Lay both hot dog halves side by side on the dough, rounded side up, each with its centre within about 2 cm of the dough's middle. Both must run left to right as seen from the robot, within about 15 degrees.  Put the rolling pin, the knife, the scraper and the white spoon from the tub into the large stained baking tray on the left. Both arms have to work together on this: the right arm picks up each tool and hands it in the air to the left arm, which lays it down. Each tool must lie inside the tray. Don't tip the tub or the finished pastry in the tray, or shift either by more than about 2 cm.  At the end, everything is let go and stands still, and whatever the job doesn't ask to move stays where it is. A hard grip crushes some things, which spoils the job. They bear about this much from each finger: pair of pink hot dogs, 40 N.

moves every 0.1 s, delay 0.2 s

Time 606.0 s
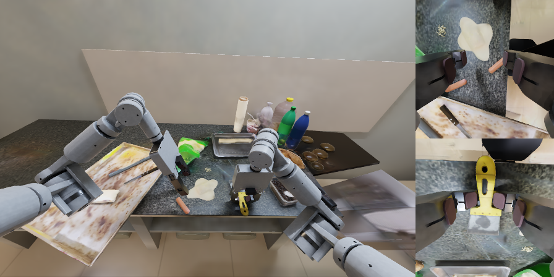C537 R553681351500600505400500502024e599622302 L478655360534594500499500400101e387596321 E500537

R500500500
R500500500
hold
R500500500500499500505
hold
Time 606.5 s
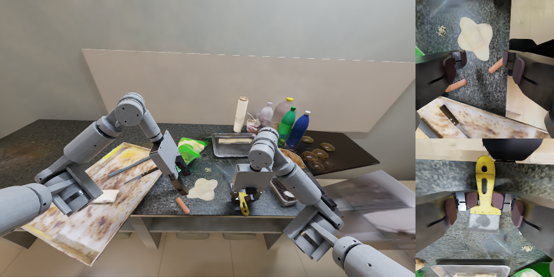C537 R553680351500600505400500502024e599621303 L478655360534594500499500400101e387596321 E500537

hold
hold
hold
hold
hold
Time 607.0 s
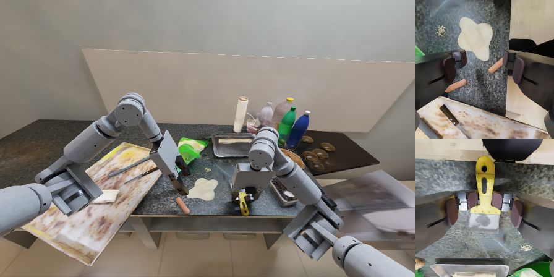C537 R553680351500600506400500501024e599621303 L478655360534594500499500400101e387596321 E500537

hold
hold
hold
hold
hold
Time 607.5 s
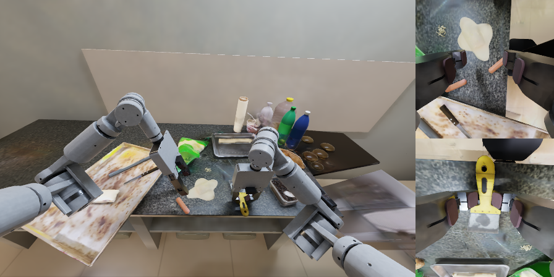C537 R553680351500600506400500501024e599621303 L478655360534594500499500400101e387596321 E500537

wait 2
R500499500
R500496500
R500495500
R500495500
R499495500
R499496501
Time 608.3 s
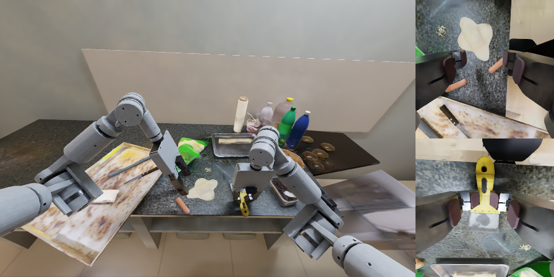C537 R553678351500600505400500501024e599620303 L478655360534594500499500400101e387596321 E500537

R500498500
hold
hold
hold
R500500501500501500530
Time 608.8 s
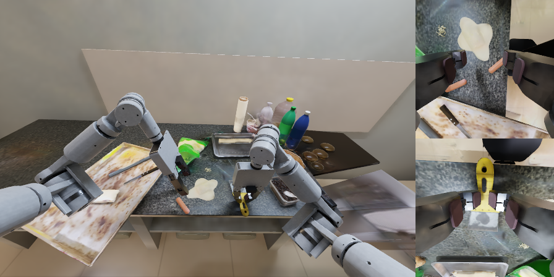C537 R553677351500600505400500501024e598620304 L478655360534594500499500400101e387596321 E500537

R500500500500501500530
R500500500500500500510
hold
hold
hold
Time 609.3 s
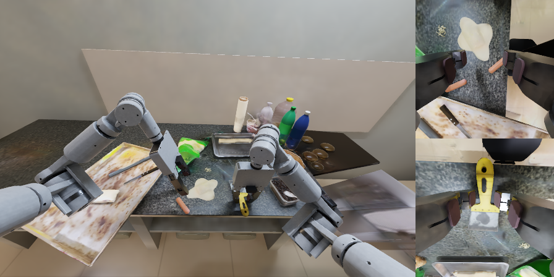C537 R553677351500600505400500501054e598620304 L478655360534594500499500400101e387596321 E500537

R499501497
R499501495499498500500
R499503496
R500505498
R500506499
R500505499
R501504500
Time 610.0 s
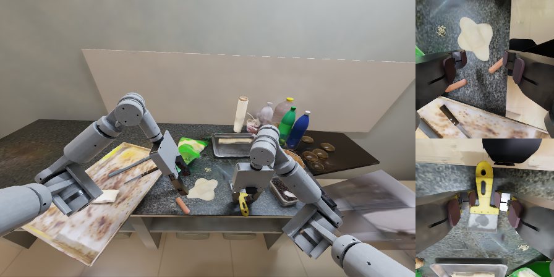C537 R552678350500600504400500500054e598620303 L478655360534594500499500400101e387596321 E500537

R501504500
R500503500
hold
hold
hold
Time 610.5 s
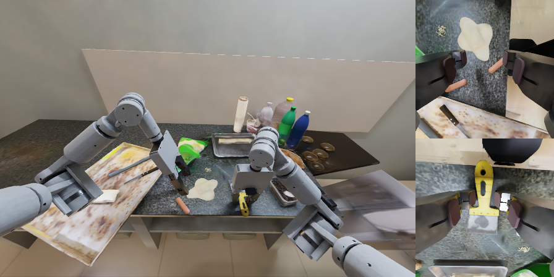C537 R552679350500600504400500500054e599621303 L478655360534594500499500400101e387596321 E500537

R500500500499500500484
R500500500499500500484
hold
hold
hold
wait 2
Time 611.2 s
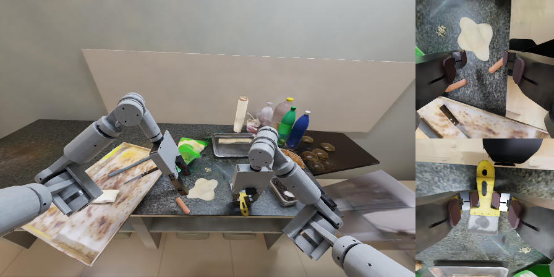C537 R552679350500600504400500500037e598621303 L478655360534594500499500400101e387596321 E500537

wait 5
R500500499
R500500498
R500500496500501500500
R499500494
R500500493500502500500
R500500493
R499501493500502500500
R499501493
R499500492500502500500e504502498
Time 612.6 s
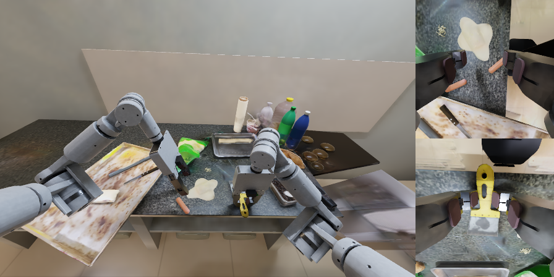C537 R552679346500600504400500503037e598622301 L478655360534594500499500400101e387596321 E500537

R499500492e504502499
R500500493501502500500
R500501493
R499501493500502500500
R499500495
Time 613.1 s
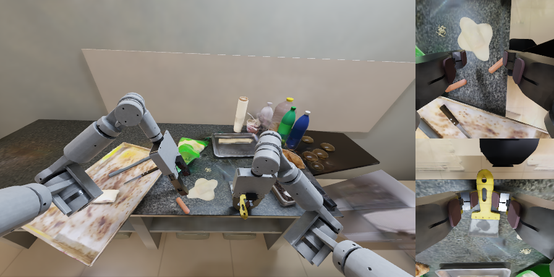C537 R552679343499600505400499506037e598624300 L478655360534594500499500400101e387596321 E500537

R500500497
R500501498
hold
Re504498502
Re504498502
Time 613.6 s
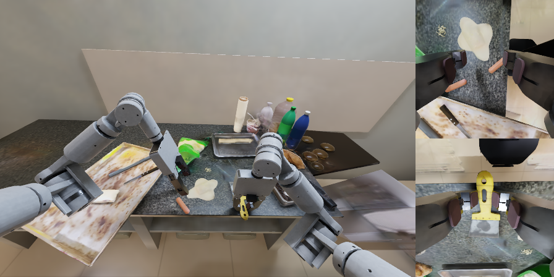C537 R552679341500600505400500507037e598625299 L478655360534594500499500400101e387596321 E500537

hold
hold
hold
R500500499500500500518
R500499499500500500518
R499500500500500500507
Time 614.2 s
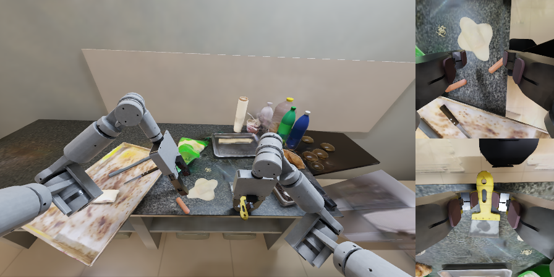C537 R552679341500600504400500507047e599624300 L478655360534594500499500400101e387596321 E500537

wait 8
R500501500
R500502500
hold
hold
R500502500
hold
hold
hold
hold
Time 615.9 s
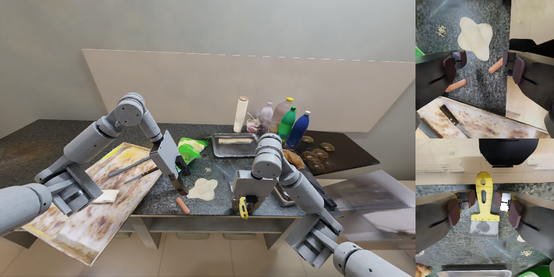C537 R551680341500600504400500507055e599624300 L478655360534594500499500400101e387596321 E500537

R500501500500500500481
R500500500500500500481
R500500500500500500507
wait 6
R500501500
hold
hold
hold
hold
R500501499
hold
R500500497
R500500496
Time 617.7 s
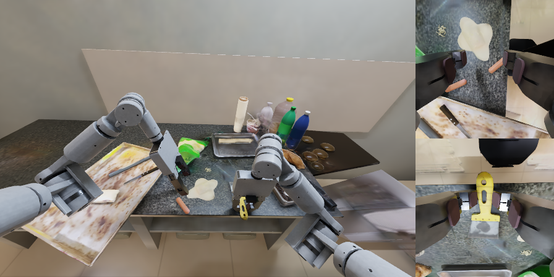C537 R551680341500600505400500507038e599625299 L478655360534594500499500400101e387596321 E500537

R499501496500501500500
R499501495500502500500
R499501494
R500500494500501500500
R499500494500502500500
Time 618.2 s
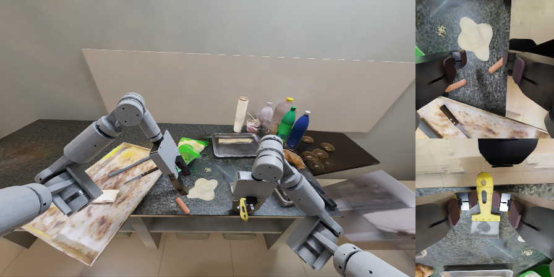C537 R551680339500600505400499509037e598626298 L478655360534594500499500400101e387596321 E500537

R499501494
R499501494500501500500e502501500
R499501494500502500500e502500500
R500500496
R499500497
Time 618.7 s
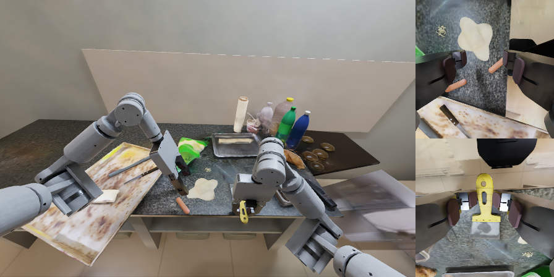C537 R551680336500600505401500513037e598627297 L478655360534594500499500400101e387596321 E500537

R500501498
R500501498
hold
hold
hold
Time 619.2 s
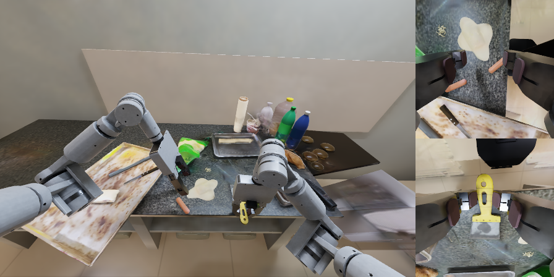C537 R551680335500600505401499513037e598627297 L478655360534594500499500400101e387596321 E500537

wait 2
R500500499
R500500497500501500500
R499500496
R499500496499501500500
R499500496
R499501495500501500500
R499501495
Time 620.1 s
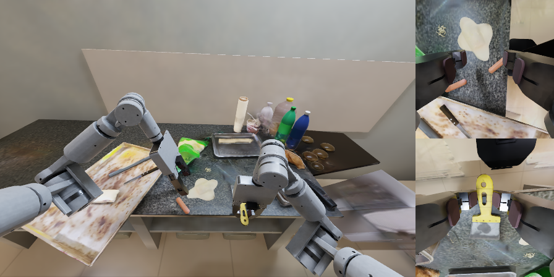C537 R551680333501600504401500514037e597628296 L478655360534594500499500400101e387596321 E500537

R500501495500502500500
R500500495
R499500495
R499500495500501500500
R499500496
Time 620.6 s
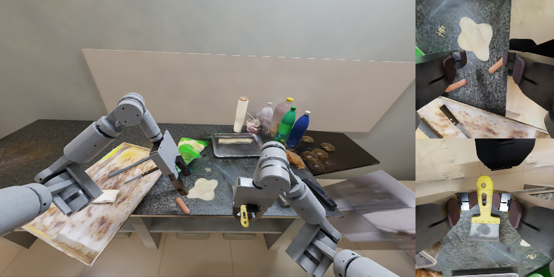C537 R551680330501600504401500517037e596629295 L478655360534594500499500400101e387596321 E500537

R499500497
R500501498e505499501
R500501499e506499502
hold
hold
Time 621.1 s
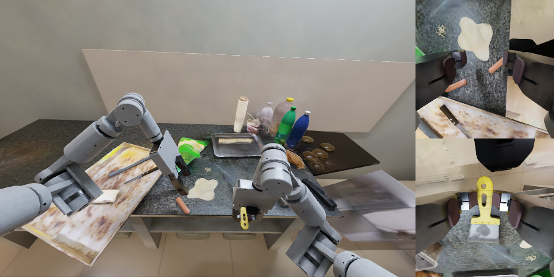C537 R551680328501600504402500518037e596629295 L478655360534594500499500400101e387596321 E500537

hold
hold
R500500499
R500500498
R499500497500501500500
R499500497
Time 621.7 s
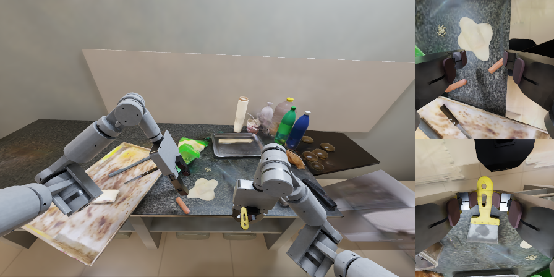C537 R550680328501600504402500518037e597629295 L478655360534594500499500400101e387596321 E500537

R500500498500502500500
R500501497
R500500498
R500500498
hold
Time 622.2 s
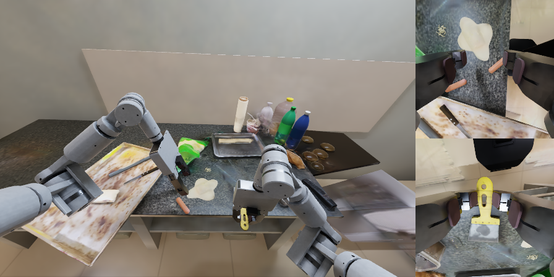C537 R550680327501600504402500520037e596629294 L478655360534594500499500400101e387596321 E500537

Re504499502
Re505499502
hold
hold
hold
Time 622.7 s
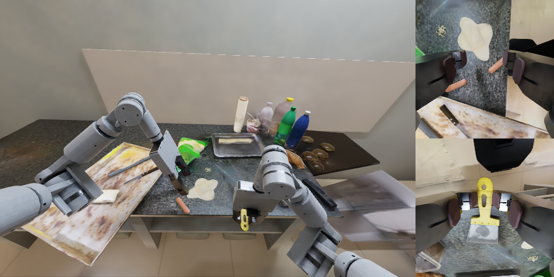C537 R550680326501600504402500520037e597629294 L478655360534594500499500400101e387596321 E500537

R500501500500500500534
R500500500500500500534
R500500500500500500511
hold
hold
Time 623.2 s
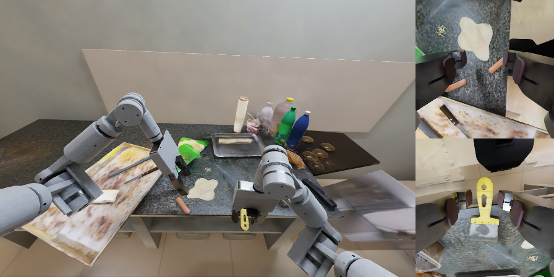C537 R550680326501600504402500520070e597629294 L478655360534594500499500400101e387596321 E500537

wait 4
R500499500
hold
R500494500
R500489500
R499486503
R499484505
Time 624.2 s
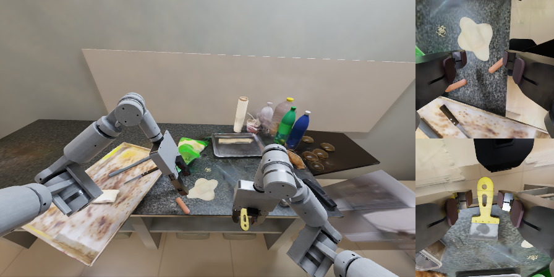C537 R551678326501600504402500520069e596628296 L478655360534594500499500400101e387596321 E500537

R500485506
R500487507e504488513
R500491506e507489511
R502493505
R500497502
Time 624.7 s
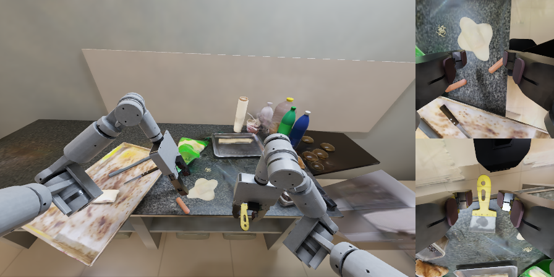C537 R550671329501600504402500520069e595624300 L478655360534594500499500400101e387596321 E500537

hold
hold
hold
R503495500499498500480
R506491500498497501480
R508490499498497504508
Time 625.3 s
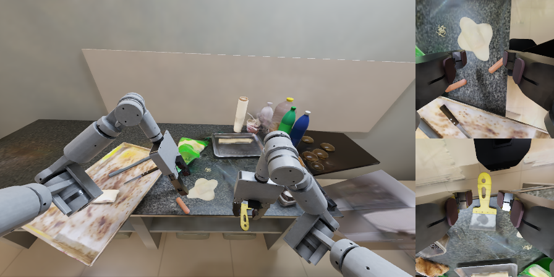C537 R551670330501600503402500519038e597622301 L478655360534594500499500400101e387596320 E500537

R509492498498497506500
R508495499500498511500e532508494
R506498499501498516500e539516486
R508500498502499517500
R507500497502500518500
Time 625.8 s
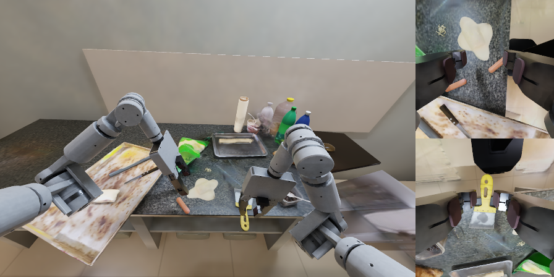C537 R554666329484599502402484513050e600625299 L478655360534594500499500400101e387597321 E500537

R507501497501500518500
R500502493501500519500
R498501492502500520500e409500484
R495500492501500520500e451495495
R495499495501500520500e500505496
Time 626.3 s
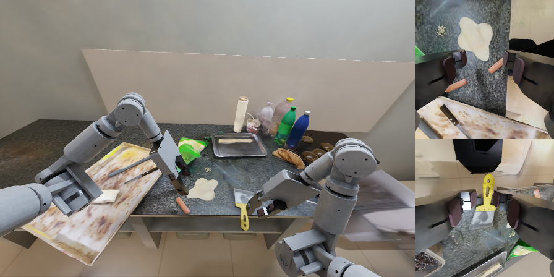C537 R559667328454589505412454509050e588636287 L478655360534594500499500400101e387597320 E500537

R504502497501499519500
R506503497501500518500e528517489
R505503497501500518500e531519484
R507505496501499518500
R506504497502499518500
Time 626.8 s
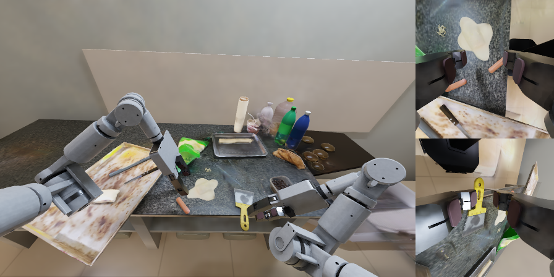C537 R559667326426567505433426506050e585639282 L478655360534594500499500400101e387597321 E500537

R505505496502501518500e526518474
R505506495501503517500e527521466
R506511491501505516500
R505513491502507516500
R503514490502508517500
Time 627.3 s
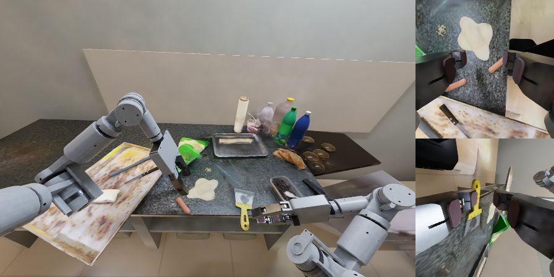C537 R561669324409540510460408503050e597648269 L478655360534594500499500400101e387596321 E500537

R501515490503508517500e506513460
R500515491503507516500e507511461
R500516490501507516500
R500512494501506513500
R499510496501505510500
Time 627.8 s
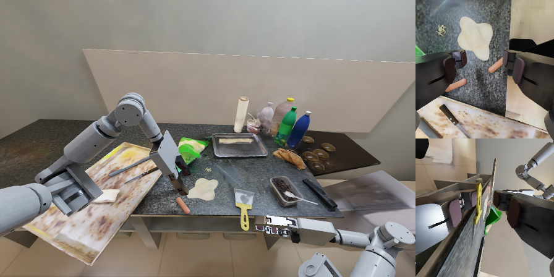C537 R561676320403510524490401500050e599654252 L478655360534594500499500400101e387596321 E500537

R498509498501503506500e509503482
R497510499500501504500e511503483
R496511499
R496509502
R497505501
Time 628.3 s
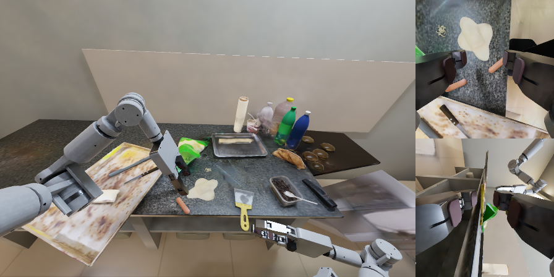C537 R560681319404499529501400499050e602655245 L478655360534594500499500400101e387596321 E500537

R499502500
hold
hold
hold
R497500502500500500494
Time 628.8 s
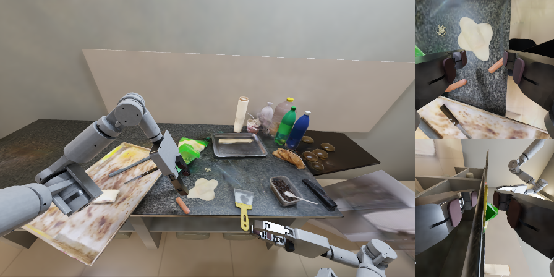C537 R559682320404499529501400499050e602655245 L478655360534594500499500400101e387596321 E500537

R494499504500500500494
R492499506
R491500507
R490500507e498501496
R490499507e498501495
R491500505
